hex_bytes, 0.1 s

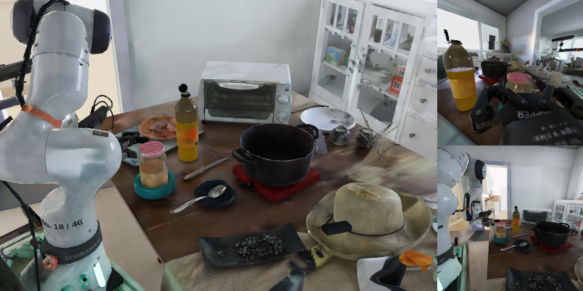R -228 617 1051, 96 -9 -28, -28 0 -96, 89. Camera 763, 0 50 86, 100 0 0

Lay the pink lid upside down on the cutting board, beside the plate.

7FC80084C800800800000
